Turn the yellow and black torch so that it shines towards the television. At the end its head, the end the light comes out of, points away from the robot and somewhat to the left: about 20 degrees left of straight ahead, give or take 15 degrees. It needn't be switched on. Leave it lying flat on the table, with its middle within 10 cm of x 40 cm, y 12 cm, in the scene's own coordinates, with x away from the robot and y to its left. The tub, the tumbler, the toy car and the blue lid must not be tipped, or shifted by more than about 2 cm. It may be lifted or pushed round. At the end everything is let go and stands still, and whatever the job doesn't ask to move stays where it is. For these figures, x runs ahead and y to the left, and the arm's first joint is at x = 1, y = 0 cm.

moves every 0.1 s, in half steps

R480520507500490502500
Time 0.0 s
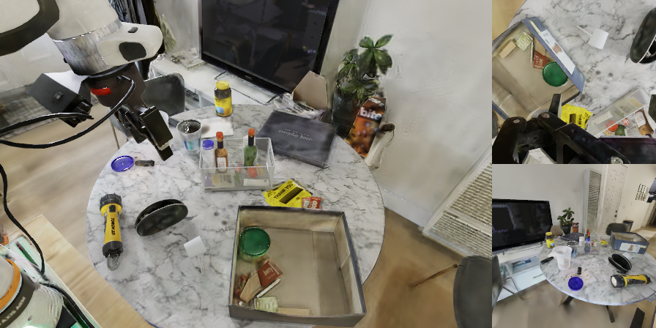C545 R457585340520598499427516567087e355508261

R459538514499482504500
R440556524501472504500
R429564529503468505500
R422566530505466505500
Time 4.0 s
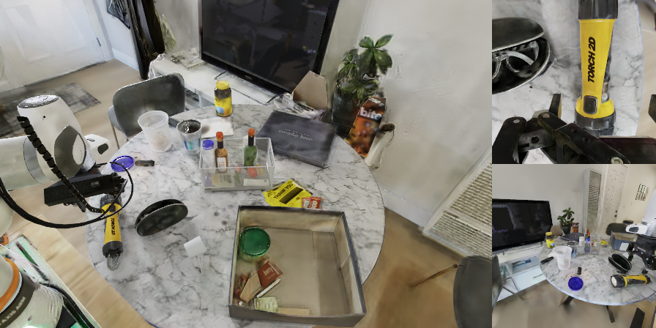C545 R397659361500600500406500466087e402499299

R504504507
R504500509
R502500509
R502500507
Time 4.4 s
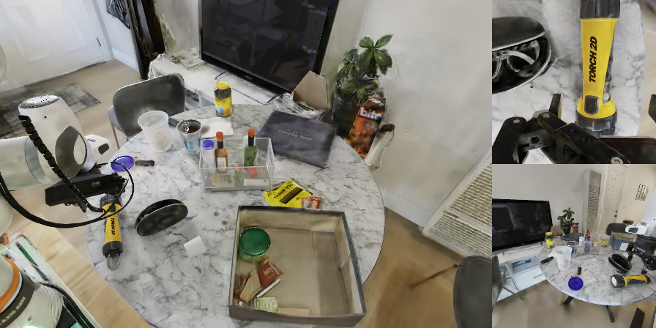C545 R398659361500600500406500466087e402499300

R503500505
hold
hold
hold
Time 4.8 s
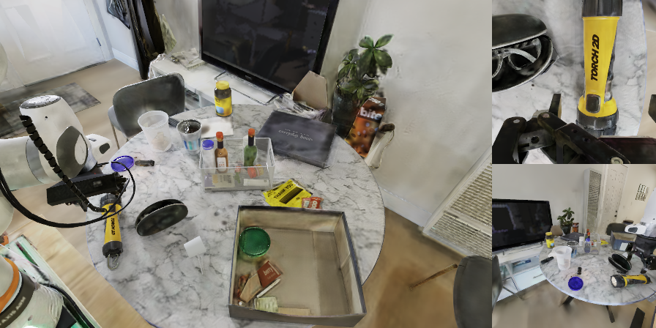C545 R398659362500600500406500465087e402499301

hold
hold
R491530502500498500487
R487534509500498502487
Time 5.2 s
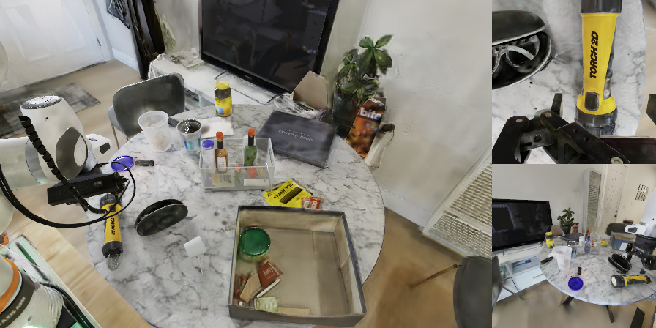C545 R397660363498600501406498465080e400499303

R490538508497498497489
R502536500496496491500
R509536490498496491500
R509538488500498494500
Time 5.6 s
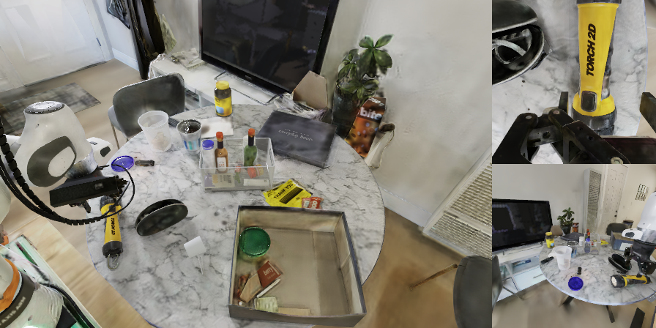C545 R395664364499600500407500464074e389500314

R505558487e461538604
R503574488e504552623
R499584489e536564635
R493592488e559572639
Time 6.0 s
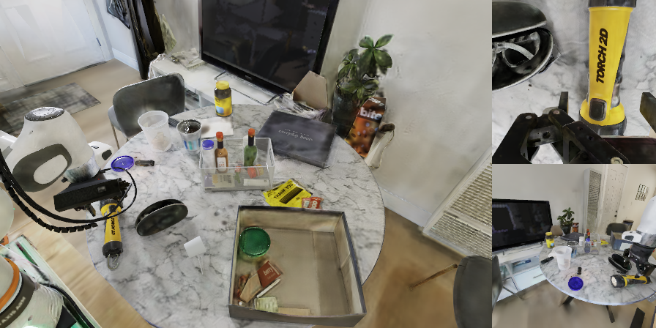C545 R398668364503600501407504463074e384502322

R483586487498502508500e563568625
R476584490498502510500e571570619
R473576493498502510500e572568605
R478562498498504508500e561560584
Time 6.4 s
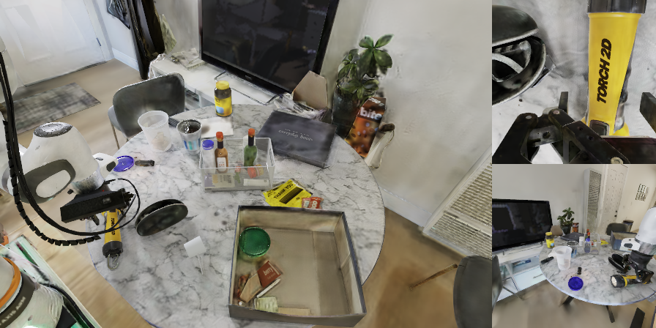C545 R397677362502600500407502463074e390509334

R483546504499502506500
R484532506
R489524503
R494520500
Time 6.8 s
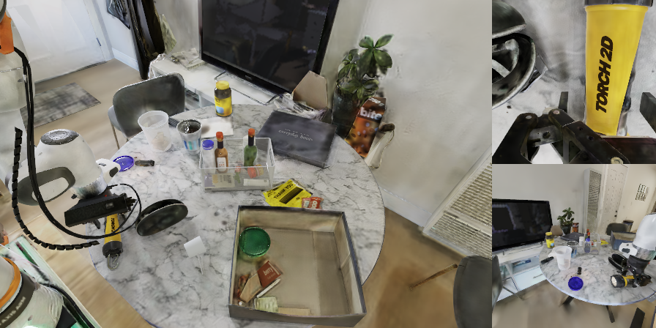C545 R396682362501600500407501462074e394515342

R494514499
R494508499
R492504500
R492502500
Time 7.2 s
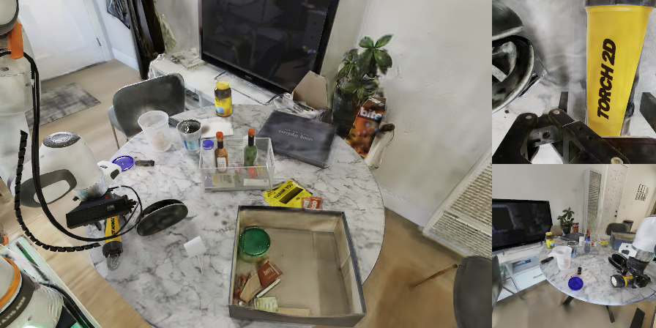C545 R396684362501600500407501463074e396517344

R494502500501502502460
R494502500501502502460
R496502499500502502460
R496500499500502502460
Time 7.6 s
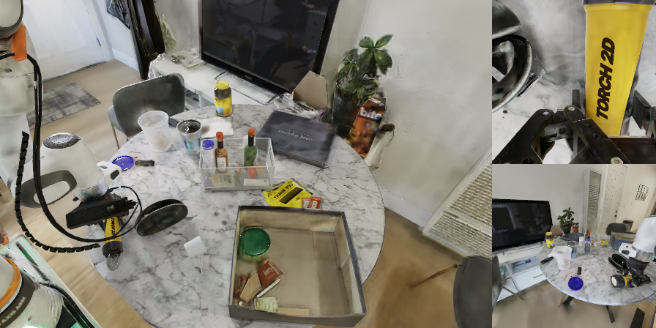C545 R396684362501600500407501463048e397517344

R496500499500502502460
R496498499500502502460
R496498499500502502460
R496498499500502502460
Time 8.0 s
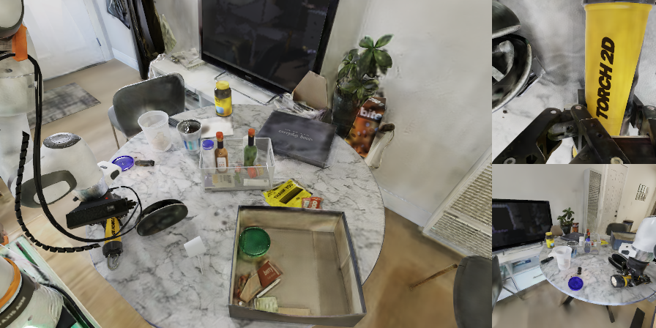C545 R396685362500600500407500463042e397517344

R496498499500502502460
R496498499
hold
hold
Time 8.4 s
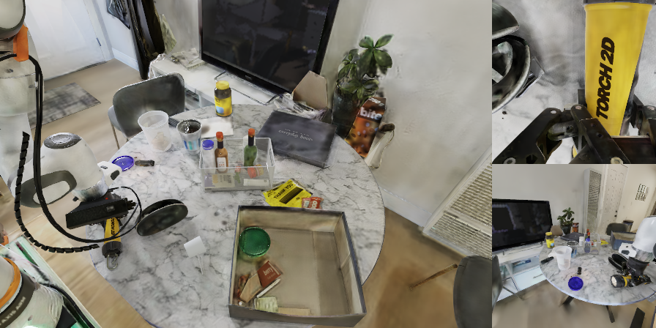C545 R396685362500600500407500464042e397517344

R498484500
R498472500
R501454511500508500490
R508440525500514498490
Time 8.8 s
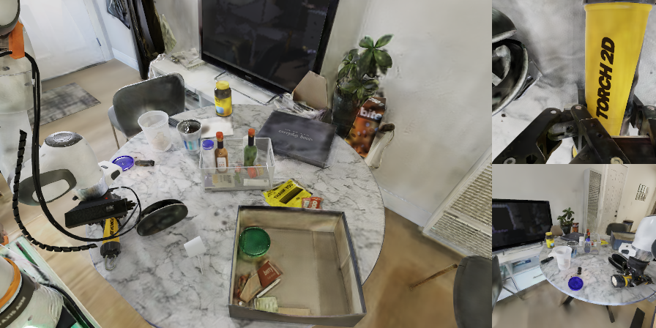C545 R396683362499600498406499466042e395516342

R515434547503526497490
R516434566505536497490
R514444576506544500490
R516456576506550501490
